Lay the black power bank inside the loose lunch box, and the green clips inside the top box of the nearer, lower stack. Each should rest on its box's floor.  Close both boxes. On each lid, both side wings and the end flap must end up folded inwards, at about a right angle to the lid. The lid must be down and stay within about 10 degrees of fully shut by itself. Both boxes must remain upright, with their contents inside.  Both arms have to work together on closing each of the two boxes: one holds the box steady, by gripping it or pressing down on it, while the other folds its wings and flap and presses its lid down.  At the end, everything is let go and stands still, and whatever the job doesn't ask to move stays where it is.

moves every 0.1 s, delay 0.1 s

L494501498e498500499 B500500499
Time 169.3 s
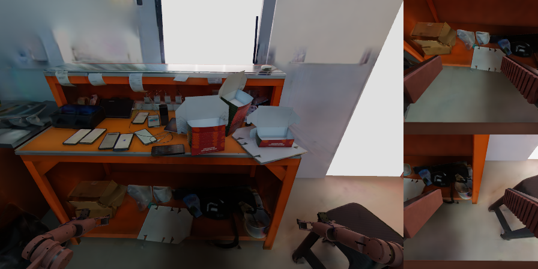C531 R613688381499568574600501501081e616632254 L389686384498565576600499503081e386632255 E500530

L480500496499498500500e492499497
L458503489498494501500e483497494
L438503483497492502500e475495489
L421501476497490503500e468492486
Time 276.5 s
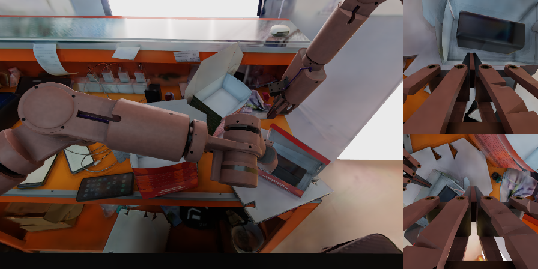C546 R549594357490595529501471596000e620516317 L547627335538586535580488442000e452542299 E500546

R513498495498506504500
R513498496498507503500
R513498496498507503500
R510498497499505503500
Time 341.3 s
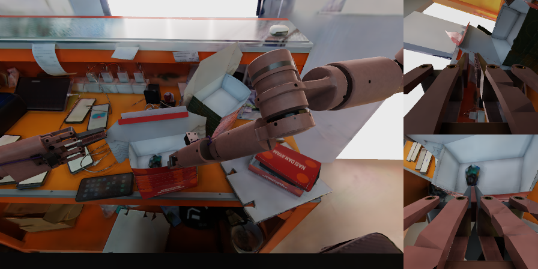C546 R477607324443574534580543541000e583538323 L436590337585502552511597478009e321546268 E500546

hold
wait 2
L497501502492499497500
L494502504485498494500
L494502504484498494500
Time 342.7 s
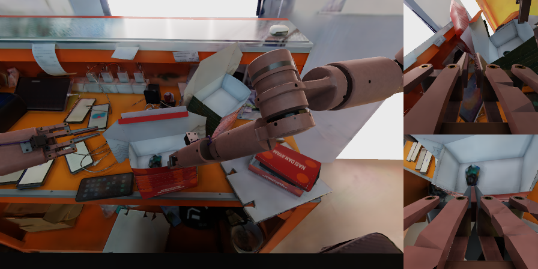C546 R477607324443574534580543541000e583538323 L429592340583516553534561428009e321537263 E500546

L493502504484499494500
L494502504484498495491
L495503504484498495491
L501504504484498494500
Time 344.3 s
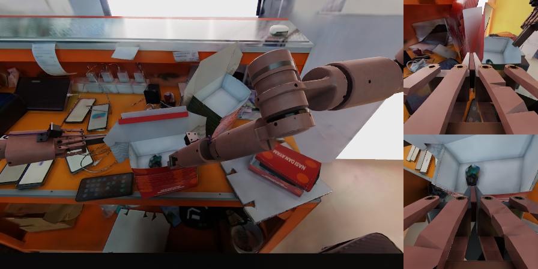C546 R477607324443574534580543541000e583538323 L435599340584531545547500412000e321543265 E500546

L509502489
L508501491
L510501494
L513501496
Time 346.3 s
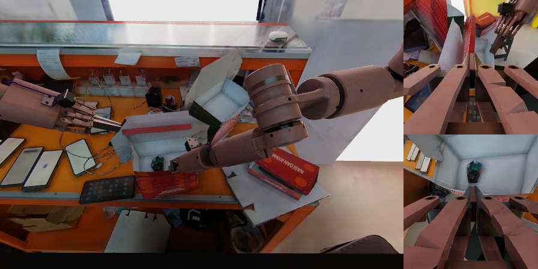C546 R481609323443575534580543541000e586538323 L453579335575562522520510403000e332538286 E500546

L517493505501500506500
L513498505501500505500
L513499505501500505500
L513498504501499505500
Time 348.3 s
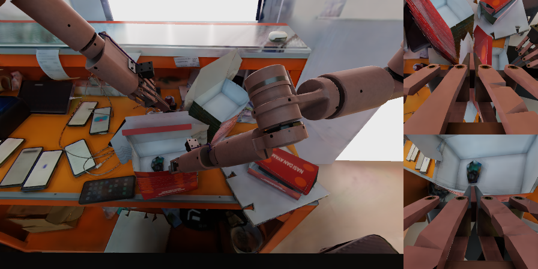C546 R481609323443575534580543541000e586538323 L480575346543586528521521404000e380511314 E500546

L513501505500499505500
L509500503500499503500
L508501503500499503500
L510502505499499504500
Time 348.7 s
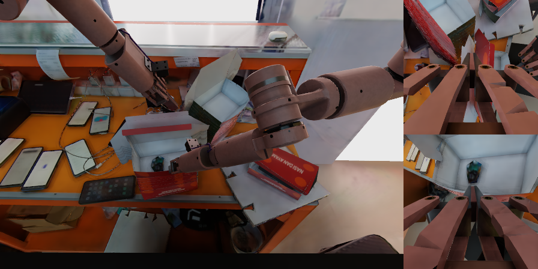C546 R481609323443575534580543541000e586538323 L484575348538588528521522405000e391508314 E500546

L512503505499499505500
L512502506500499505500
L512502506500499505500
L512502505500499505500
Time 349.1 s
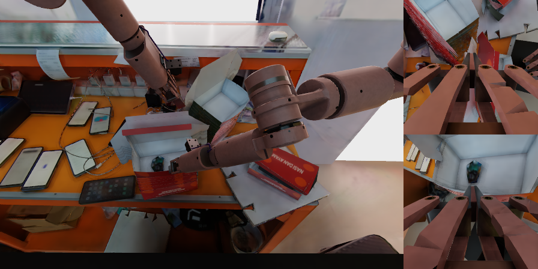C546 R481609323443575534580543541000e586538323 L489576351531591528521523405000e401507314 E500546

L512502505500499505500
L509502504499499503500
L508502503499499503500
L508502504500499504500
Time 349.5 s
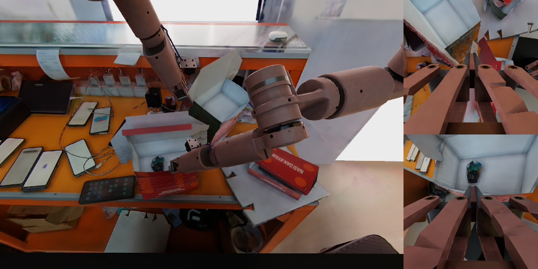C546 R481609323443575534580543541000e586538323 L494577353525593528521523405000e412507312 E500546

L508502504500499503500
L507502504500499502500
L506501503500499503500
L506501503
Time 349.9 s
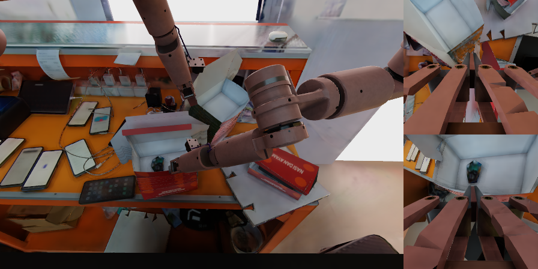C546 R481609323443575534580543541000e586538323 L497578355520594528522524405000e420508311 E500546

L506501502500500502500
L504501502
L505501502500499501500
L504501502500499502500
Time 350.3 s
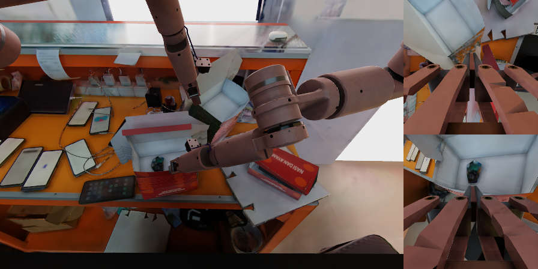C546 R481609323443575534580543541000e586538323 L499578356517594529522525406000e426509309 E500546

L503501502
L503501501499500501500
L503500501
L503501501500499501500
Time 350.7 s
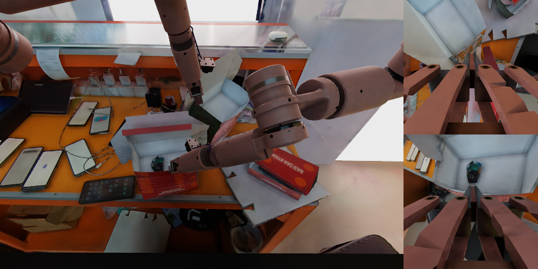C546 R481609323443574534580543541000e586538323 L500578357515595528522524405000e431511308 E500546

L502501501
L502500501
L502500501500500501500
L502501501
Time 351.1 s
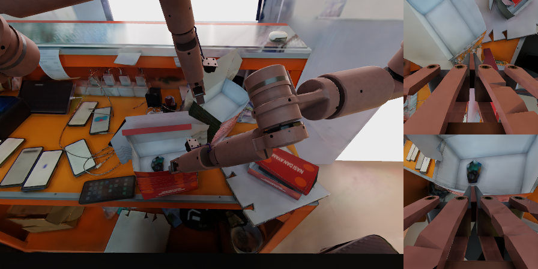C546 R479610325443574534581543541000e584539324 L499579359514595528522525406000e431513308 E500546

L502501501500500501500
L502500501
L502501500500500501500
L502501501
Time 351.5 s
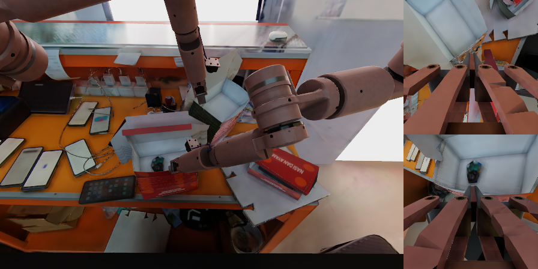C546 R479610325443574534581543541000e584539324 L500579360513595528522525406000e435514307 E500546

L502501501500499501500
L502501501
hold
hold
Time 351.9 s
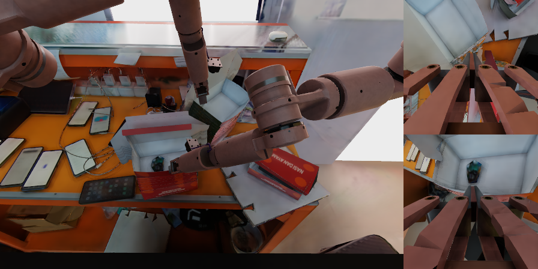C546 R479610325443574534581543541000e584539324 L501579360512595528522525406000e438516305 E500546

Le505502497
Le505502498
Le505502498
Le505502497
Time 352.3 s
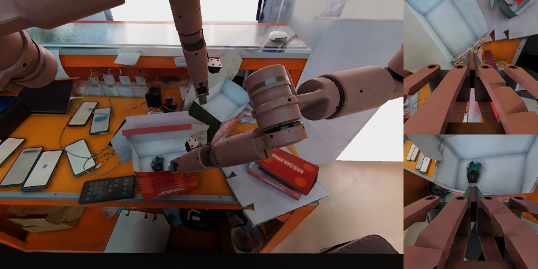C546 R479610325443574534581543541000e584539324 L501580360511595528522525406000e438516305 E500546

Le505502497
Le504502498
Le504502498
Le505502497
Le505502498
Le504502498
Le505502498
Le504502498
L501505500e503503500
L502511500500501501500e501505502
L501513500e501505502
L502514500
L502514500
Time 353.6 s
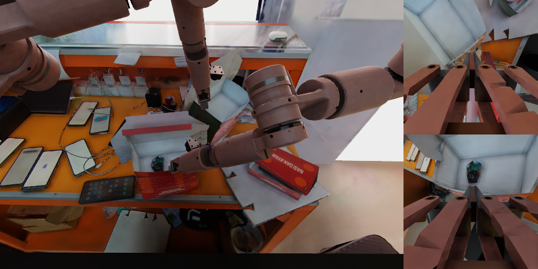C546 R479610325443574534581543541000e584539324 L502584360511595528521525406000e438517306 E500546

L501510501
L501511501
L501513501
L501513500
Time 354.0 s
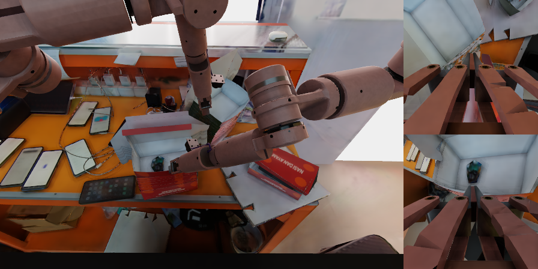C546 R479610325443574534581543541000e584539324 L503590360511595528521525406000e438519308 E500546

L501513500
L501513501499500501500
L501511501
L502509495500501501500
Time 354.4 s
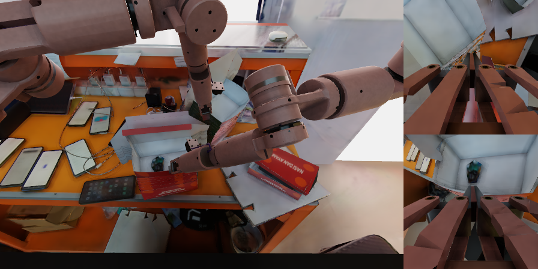C546 R479610325443574534581543541000e584539324 L503595361510596527521525405000e437521309 E500546

L503507490500502501500
L503506489500503500500
L502504493
L501503492501508503500
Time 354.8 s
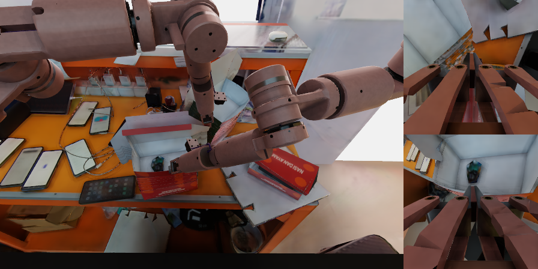C546 R479610325443574534581543541000e584539324 L504599356510596527518525405000e437522309 E500546

L501503489501515505500
L501501492500510502500
L500501493501510502500
L499502490501515504500
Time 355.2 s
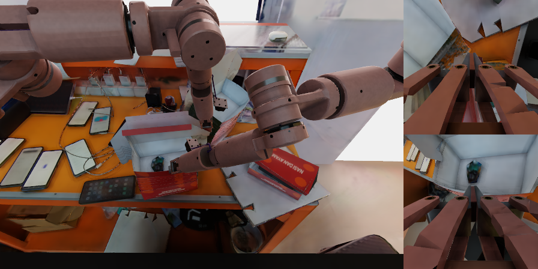C546 R479610325443574534581543541000e584539324 L504600353510596526501526404000e436521310 E500546

L498502489501516504500
L497502490501516504500
L498501494501510503500
L497500495501509502500
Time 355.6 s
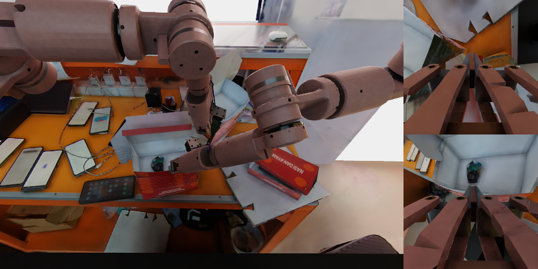C546 R479610325443574534581543541000e584539324 L503601348510596525477527407000e433520311 E500546

L496501493501513503500
L497500495501510503500
L496500496500508502500
L495501496500508502500
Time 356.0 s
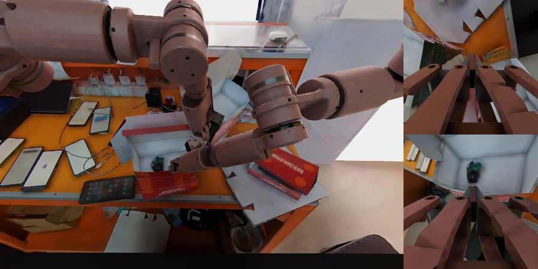C546 R479610325443574534581543541000e584539324 L502602346510596525461527412000e431519312 E500546

L496500497501507502500
L497500497501507501500
L497500497500505501500
L497499498500503501500
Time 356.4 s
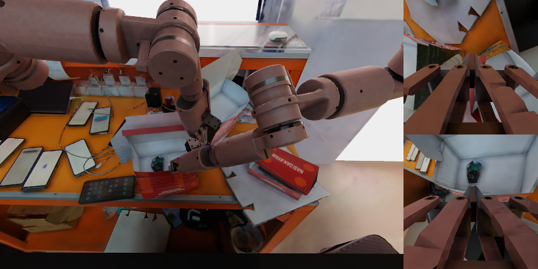C546 R479610325443574534581543541000e584539324 L500602345510596525451527417000e428519313 E500546

L497499498500503500500
L497500498500503500500
L497500499
L498499498500502501500
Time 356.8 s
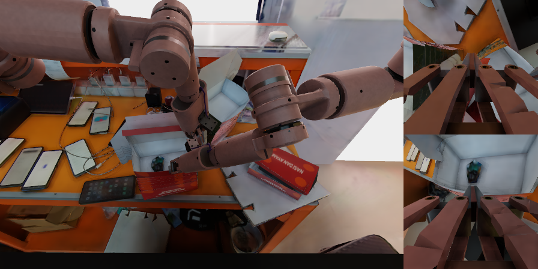C546 R479610325443574534581543541000e584539324 L499602344511596524448526419000e427518314 E500546

L498499499
L498500499500502500500
L499500499
L499499499500501500500
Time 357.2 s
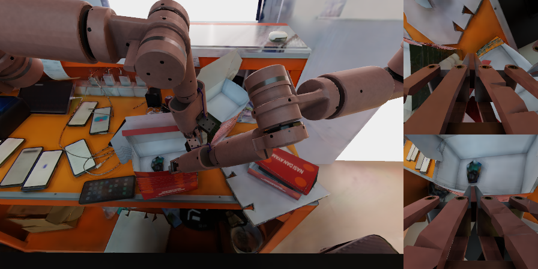C546 R479610325443574534581543541000e584539324 L498602343510597524445526420000e426518314 E500546

L498499499501502500500
L498500499
L498500499500501501500
L498499499
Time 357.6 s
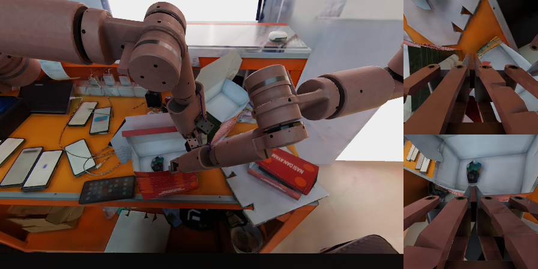C546 R479609325443574534581543541000e584539324 L497603343511596524443526422000e424518315 E500546

L499499498500502500500
L499499499
L498500499
L499500499500501500500
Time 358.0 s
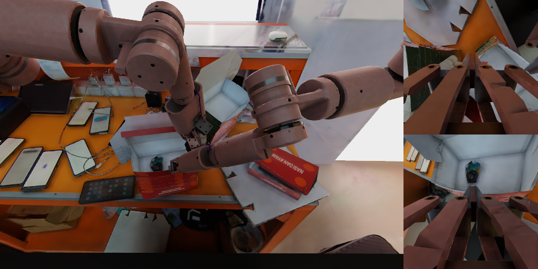C546 R479609325443574535580543541000e584539324 L496603342511597524442526423000e424518315 E500546

hold
hold
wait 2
L500493501500499500500
L501487502500497500500
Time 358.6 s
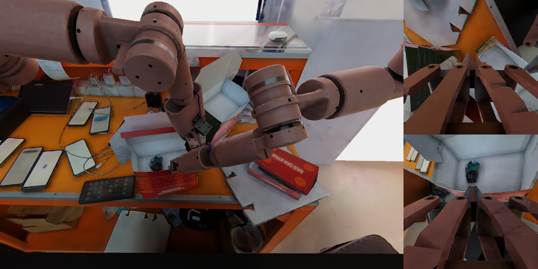C546 R479609325443574535580543541000e584539324 L496602342511597524441525423000e424517315 E500546

R500500500 L502486501500497499500
L502486501500497499500
R500501500 L501486501500497499500
L501486501500497499500
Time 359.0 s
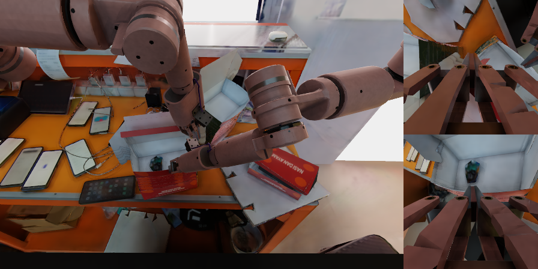C546 R479610325443574535581543541000e584539324 L496596343511596524445526421000e424515314 E500546

L502486501
L502491501500499499500
L501491501500497499500
L500487501500496500500
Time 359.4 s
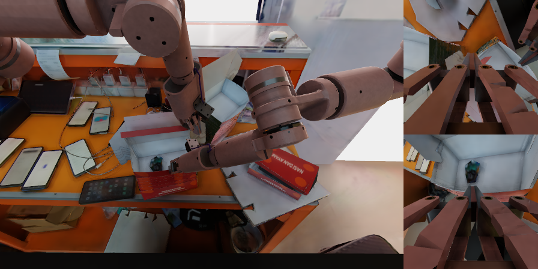C546 R479610325443574535581543541000e584539325 L497592343511596524448526419000e425513312 E500546

L500485501500497499500
L501486501500497499500
L500486502500497499500
L501486502500497499500
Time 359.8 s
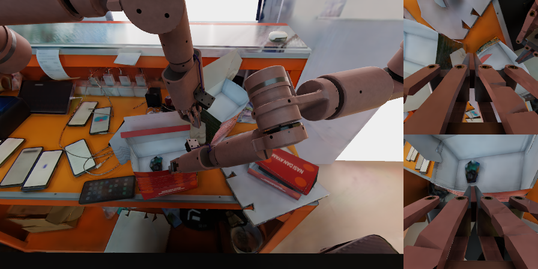C546 R479610325443574535581543541000e584539325 L497586344511596525453527416000e426511310 E500546

L501489501
L496492501499496498500
L490493503497493497500
L489492505497493496500
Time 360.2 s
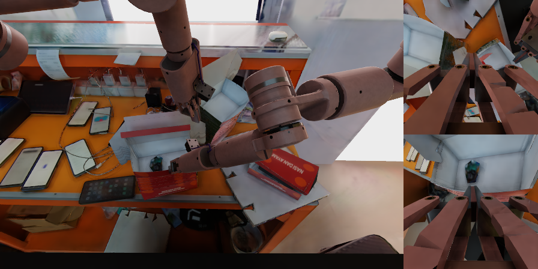C546 R479610325443574535580543541000e584539325 L496581344511596524459526413000e425510310 E500546

L490493504498493496500
L489495504497494497500
L488496504497494497500
L487497504497493496500
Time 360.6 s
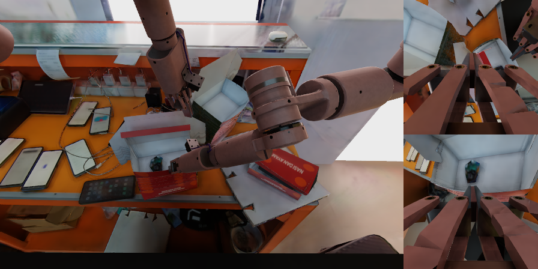C546 R479610325443574535580543541000e584539325 L491579346514597521469525408000e418508312 E500546

L487498504497494496500
L491499503498496498500
L491498503498495498500
L488497503498494497500
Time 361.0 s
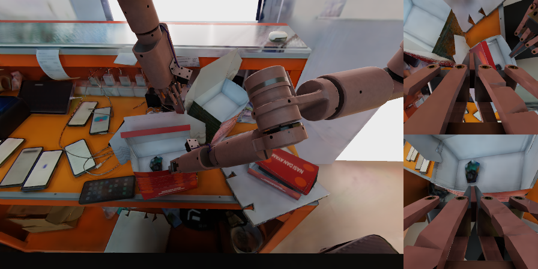C546 R479610325443574535580543541000e584539325 L486578348517597519479522405000e411508314 E500546

L487497504497494497500
L487498504497493496500
L491499503498495497500
L491501503498496498500
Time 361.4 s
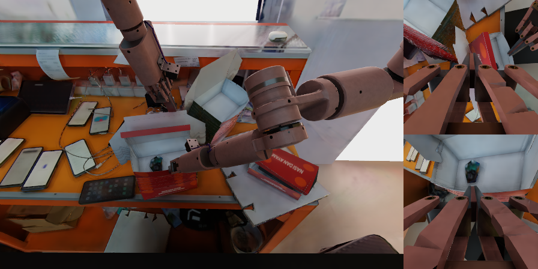C546 R479610325443574535580543541000e584539325 L480577349520597517489519402000e404508316 E500546

L489503503497494497500
L487504503497493496500
L487505502497493497500
L492503502498496498500
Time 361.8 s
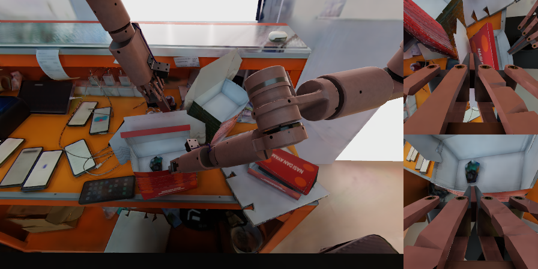C546 R479610325443574535580543541000e584539325 L476579350523596515499516401000e398510317 E500546

L493505502499496498500
L491508501498495497500
L490509501498495497500
L490510501498494498500
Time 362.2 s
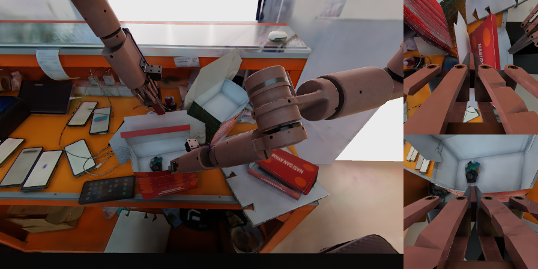C546 R479610325443574535580543541000e584539325 L473581350526596514507513401000e392512318 E500546

L490509501497494497500
L493506501498497498500
L494507499499497499500
L492510498498495498500
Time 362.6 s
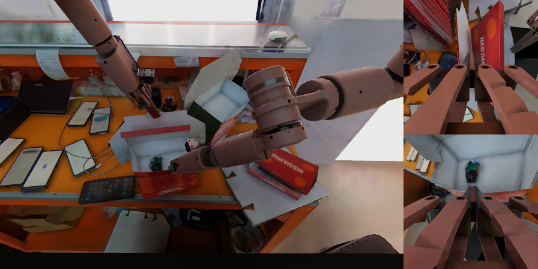C546 R479610325443574535580543541000e584539325 L469585351528595513514509401000e385514319 E500546

L491510498497495497500
L491510497498495497500
L493508498499496498500
L498506494
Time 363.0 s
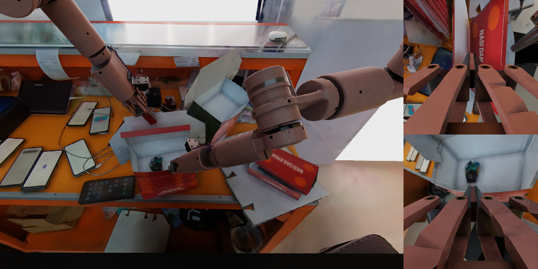C546 R479610325443574535580543541000e584539325 L466588350531594512521506402000e380516319 E500546

L502505490
L502506488
L502506488
L502506489
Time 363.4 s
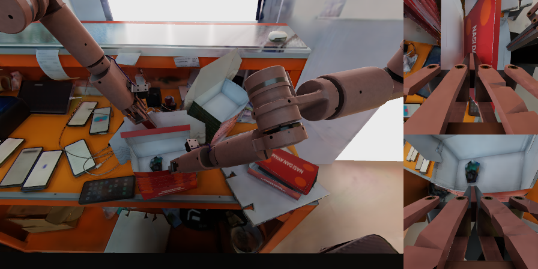C546 R479610325443574535580543541000e584539325 L467591345531594512523505403000e378517319 E500546

L502505489
L502506490
L502508491
L501508491
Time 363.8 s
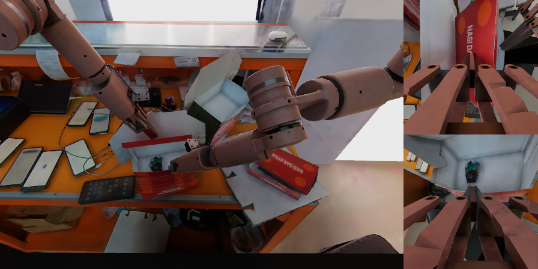C546 R479610325443574535580543541000e584539325 L468594341531594512523505403000e378517319 E500546

L501507492
L501507493
L501506494
L501505495
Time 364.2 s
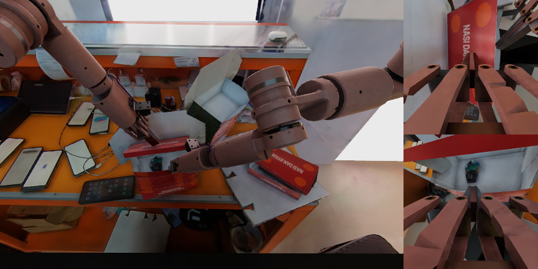C546 R479610325443574535580543541000e584539325 L468597337531594512523505403000e378517319 E500546

L501505495
L500503497
L500503498
L500505498
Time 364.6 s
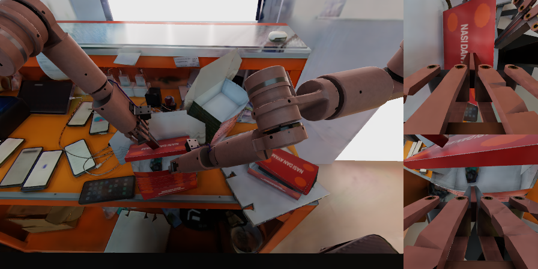C546 R479610325443574535580543541000e584539325 L469599336532594513523505403000e378518319 E500546

L500505498
L500504498
L500504498
L500503498
